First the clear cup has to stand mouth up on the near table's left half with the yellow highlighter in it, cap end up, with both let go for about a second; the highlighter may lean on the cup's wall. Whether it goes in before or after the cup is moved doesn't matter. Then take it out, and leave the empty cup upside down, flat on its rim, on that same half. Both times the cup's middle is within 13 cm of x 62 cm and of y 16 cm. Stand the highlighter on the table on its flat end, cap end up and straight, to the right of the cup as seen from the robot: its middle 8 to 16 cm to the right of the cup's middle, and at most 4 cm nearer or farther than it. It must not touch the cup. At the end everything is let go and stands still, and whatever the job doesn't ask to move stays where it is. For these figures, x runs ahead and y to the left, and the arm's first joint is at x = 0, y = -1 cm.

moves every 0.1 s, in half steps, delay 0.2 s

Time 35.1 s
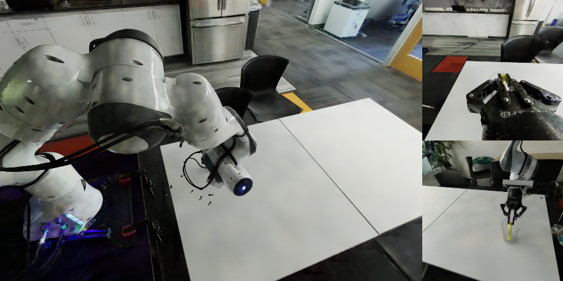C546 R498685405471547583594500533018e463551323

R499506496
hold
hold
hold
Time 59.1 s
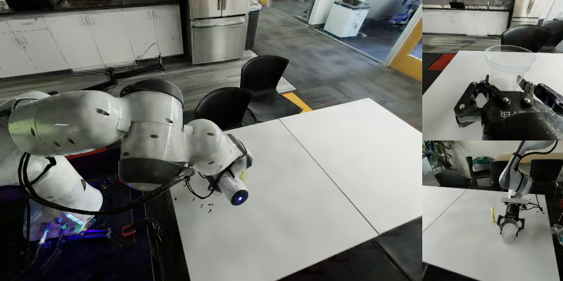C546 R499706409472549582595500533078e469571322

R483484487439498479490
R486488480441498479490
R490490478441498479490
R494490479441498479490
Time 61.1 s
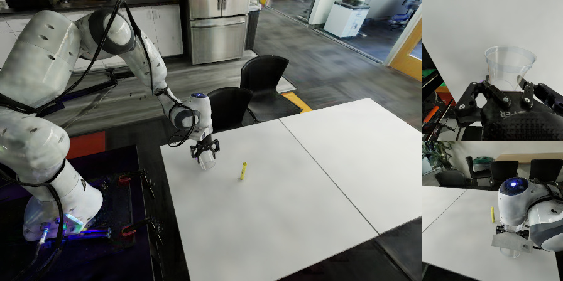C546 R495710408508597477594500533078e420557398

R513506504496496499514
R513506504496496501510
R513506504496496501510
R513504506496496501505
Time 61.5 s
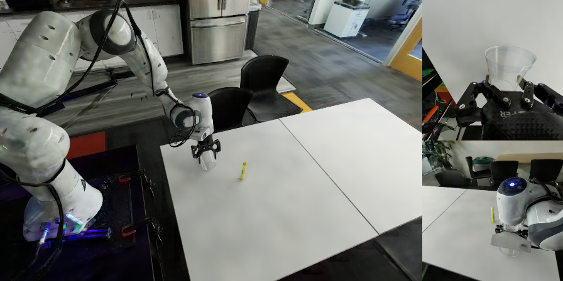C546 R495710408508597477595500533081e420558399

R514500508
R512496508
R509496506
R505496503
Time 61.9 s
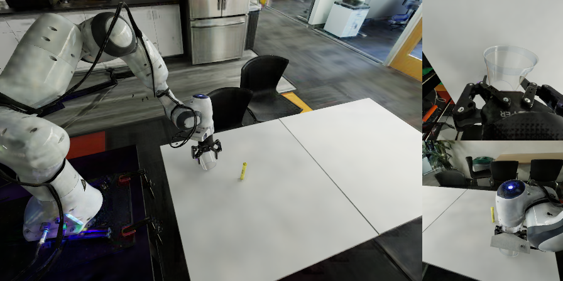C546 R496711408508597476594501534088e421559399

hold
hold
hold
R498500498506500501500
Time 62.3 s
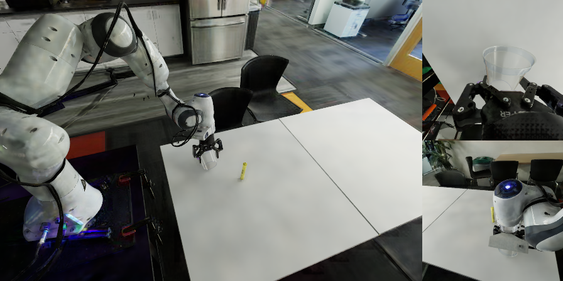C546 R497711408508597475594501534088e422560399

R498500498513500504500
R496498501528500509500
R497494505543498514500
R495484505554498518500
R494474501559498519500
R494470499558498517500
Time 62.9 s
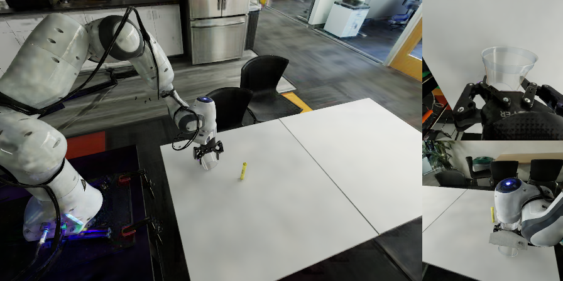C546 R498713409504599486594501533088e429558393

R492466502558498515500
R489468504556498514500
R487472505555498512500
R486478503553498512500
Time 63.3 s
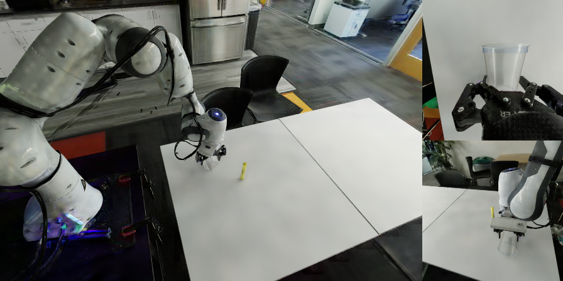C546 R498713409493599511594503533088e447553376

R484484501553498512500
R480494504551498512500
R477500507552498514500
R480504512545498514500
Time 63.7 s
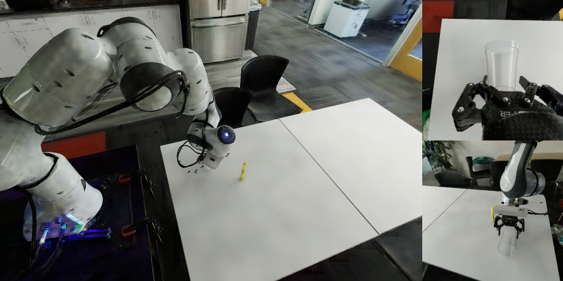C546 R499709409484590541594502533088e461554349

R485504517541498510500
R490504520530498506500
R490504522521498504500
R490504522513498502500
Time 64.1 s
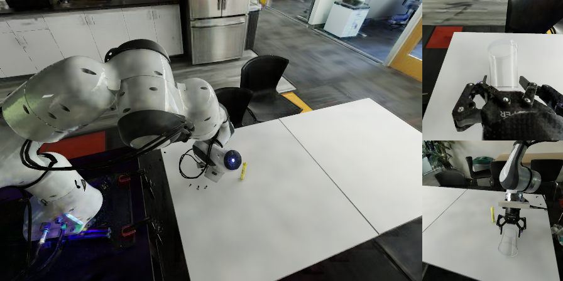C546 R498709407477577560594502534088e467560332

R488504521508498498500
R487502519
R487502515
R488502511
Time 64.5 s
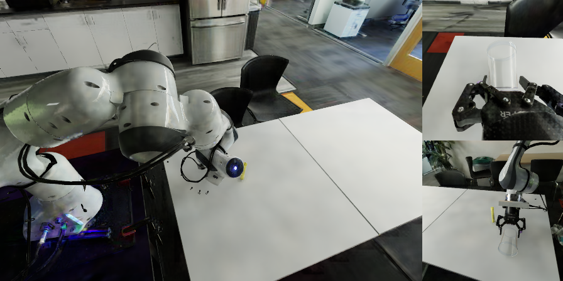C546 R498709408476572564594501534088e468563328

R491504506
R492504502
R494502499
hold
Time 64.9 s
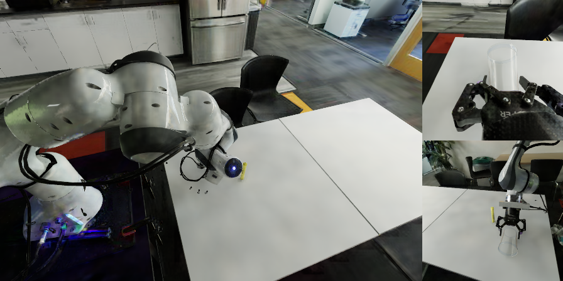C546 R497709410476571566594500534088e468563328

hold
hold
R497500496496500501460
R497500496496500501460
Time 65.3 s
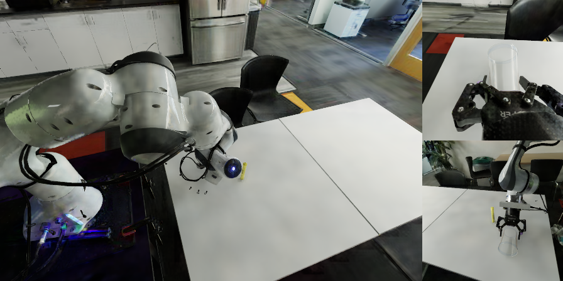C546 R497709410476571566594500535088e468564328

R500500498498500500460
R500500498498500500460
R499500496498500500460
R499500496498500500460
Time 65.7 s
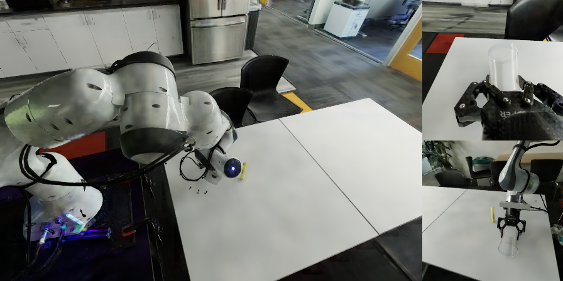C546 R497709410476571566594500535077e468564328

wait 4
R499492496491500498490
R501482496487500496490
R503462493472496491490
R504444491461494487490
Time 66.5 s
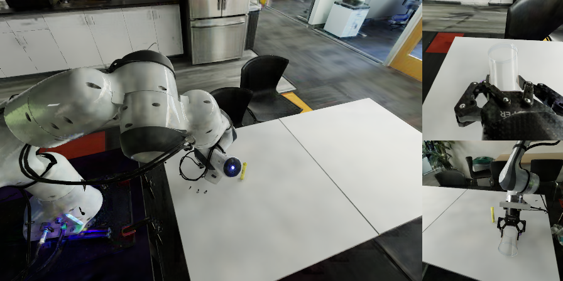C546 R497709410477572565594500534077e467562330

R507438493454492482490
R509436494450490481490
R509444494450488481490
R510454490450490481490
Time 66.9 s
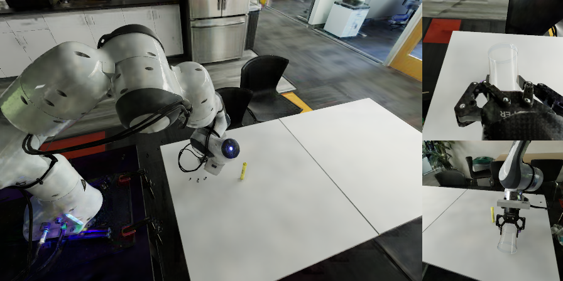C546 R498704409481584550593500536077e463553341

R516464487449490479490
R520472486449492479490
R524478487451492479490
R526482489451490479490
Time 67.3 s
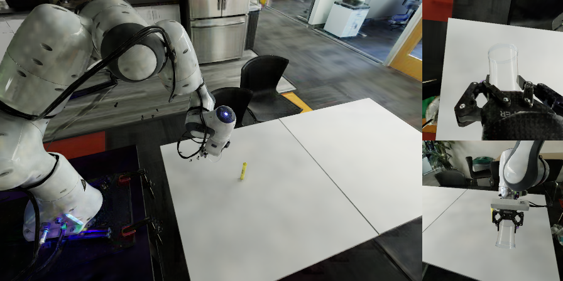C546 R502696410490596526591499541077e451542360

R529488490451490481490
R533492490450490483490
R539498492450492483490
R550508494448492482490
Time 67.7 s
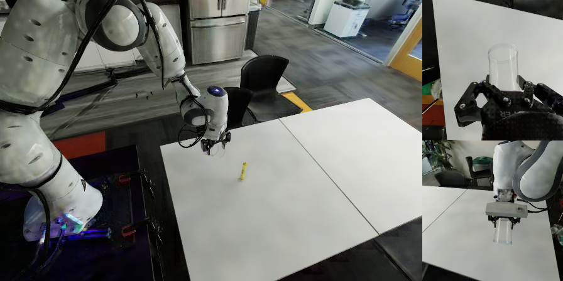C546 R506691410503600502589496545077e437539376

R556518493445492480490
R560524493445490478490
R560530493444490476490
R562532492442490477490
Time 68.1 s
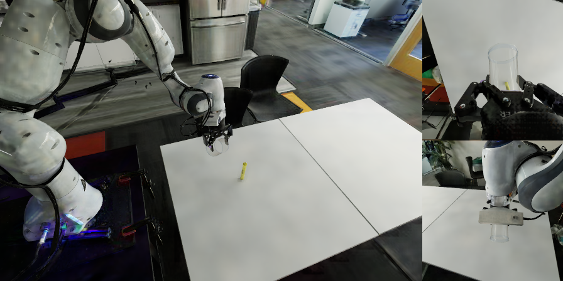C546 R511687411514597480588497548077e425543388

R561534490442490475490
R563534490442490473490
R551532488455492480490
R547534489455492480490
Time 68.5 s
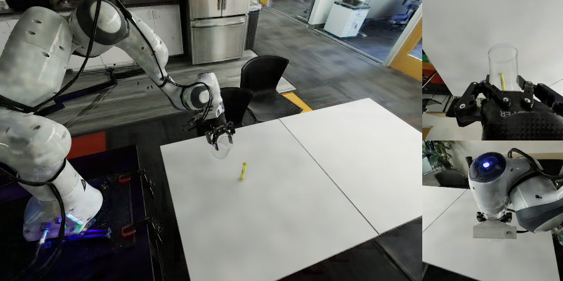C546 R517687412528587459586497552077e417555398

R544532485455494480490
R537528483460496485490
R531532484465496488490
R525536483470496492490
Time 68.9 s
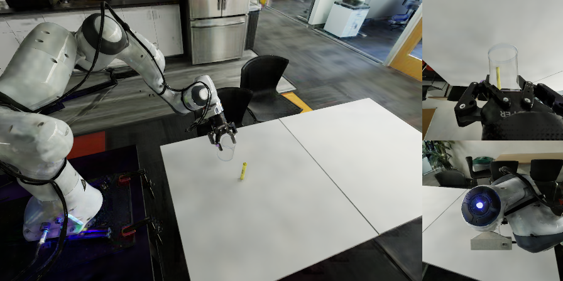C546 R522689412538575446584496555077e413567404

R523536483472496491490
R519534482477498494490
R515532481481498498490
R511532482484500501490
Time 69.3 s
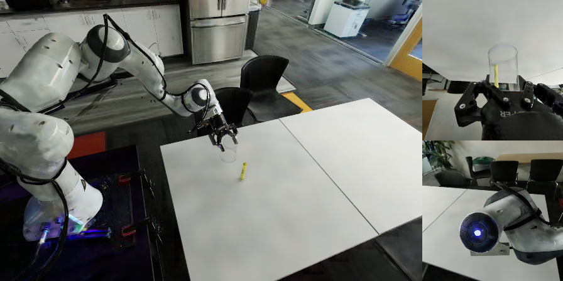C546 R524691413544568441582496556077e411575406

R510528480486500503490
R508526480486500503490
R508524478488502502490
R506524478488502502490
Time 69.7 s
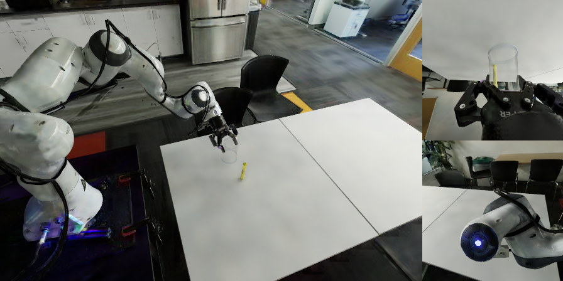C546 R525692413545565439582496557077e411578406

R506522477489502504490
R506522477489500504490
R507522482491500504490
R504518491494500503490
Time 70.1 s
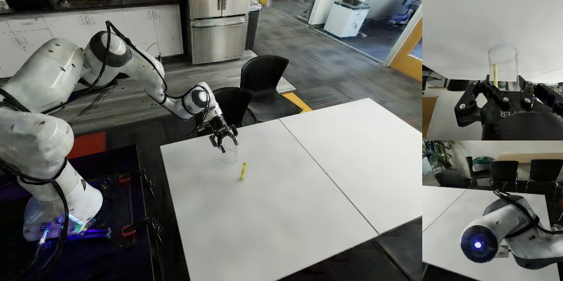C546 R525693412545564438582497557077e411579406

R502512500
R499504504
R497500505
R496496503
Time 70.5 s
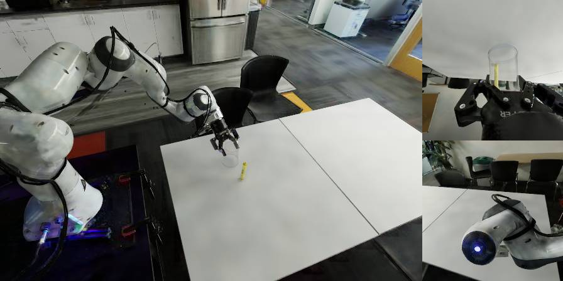C546 R526696410545562436582499557077e413582406

R496498501
R496498499
R496498499
R496498499
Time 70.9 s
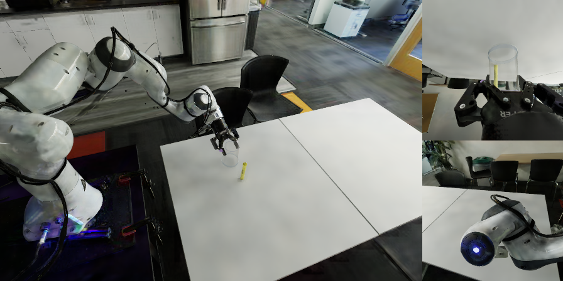C546 R526696411545562436582499557077e413583406

R496496499
R496496499
R496496499
R495496497
R495498497
R497498496
R497500496
hold
R500500498500500500514
R500500498500500500512
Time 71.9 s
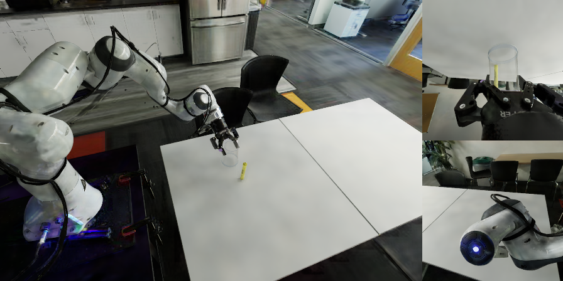C546 R526695410544563436582500557077e413582406

R500500500500500500512
R500500502500498500506
hold
hold
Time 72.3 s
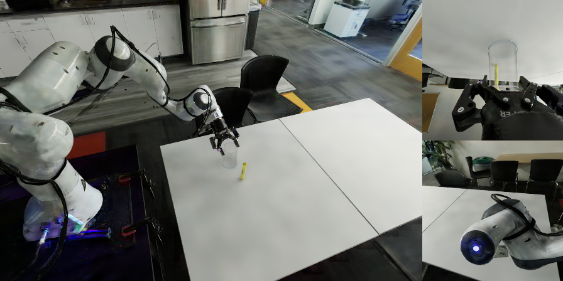C546 R526695410544563436583500556089e413581406

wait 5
R500496502
R499490504
R495478507
R494466511
R491448516
R489434516
R483418520
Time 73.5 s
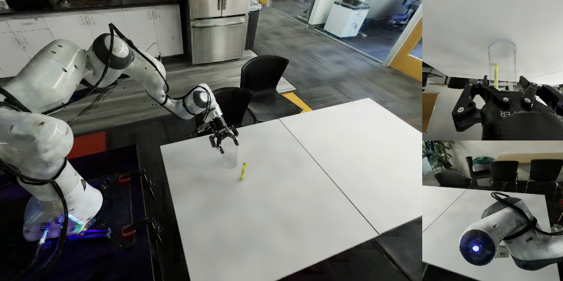C546 R525694411544563436582500557089e413580406

R479408518
R476412515
R478420512
R483440505
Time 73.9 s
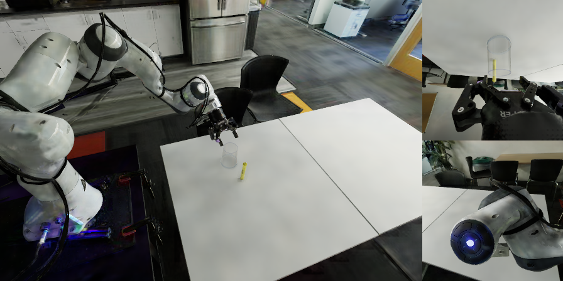C546 R523683416545564438581499558089e409573406

R489458498
R495474493496504499500
R498484490496504499500
R500488492496504499500
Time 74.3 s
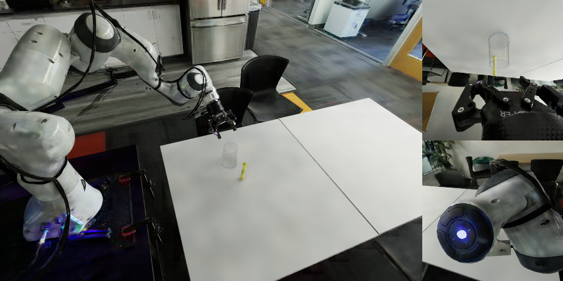C546 R521675419545564438581500558089e407567406

R501488494
R501488496
R501488496
R502490498
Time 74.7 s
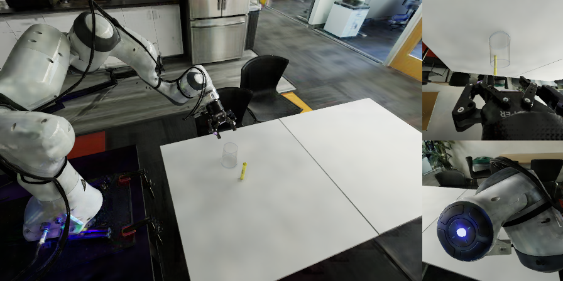C546 R521675418544564437582500558089e406566406

R502492502
R501496504
R501500504
R503502504
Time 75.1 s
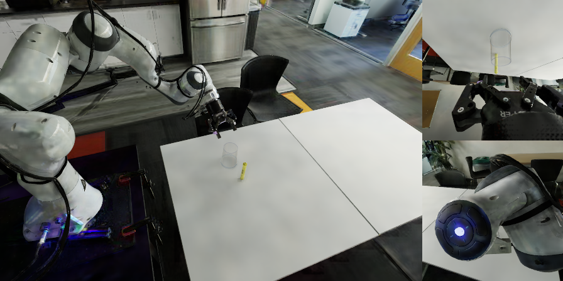C546 R521673417544563436582500557089e406566406

R503502504
R502504502
R502504502
R502504502
R502504500
R502504500
R502504500
R502504500
R502504500
R502504500
R502504502
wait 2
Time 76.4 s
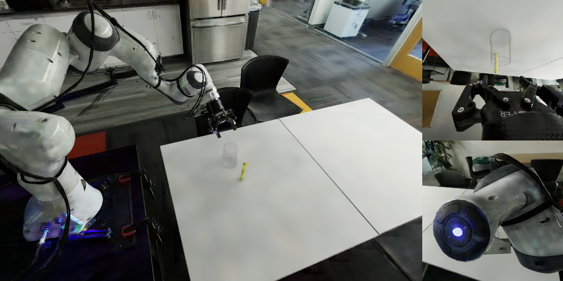C546 R521673417544563436582500557089e406566406

hold
hold
hold
hold
